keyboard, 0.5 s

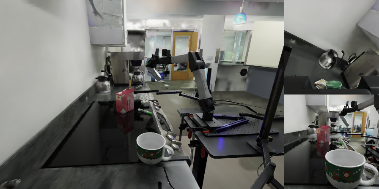R 49 113 1314, -95 6 29, 19 -64 75, 28. Camera 441, 0 29 96, 100 0 0

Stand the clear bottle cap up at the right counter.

> f28 w64 k8 e5 j15 x17
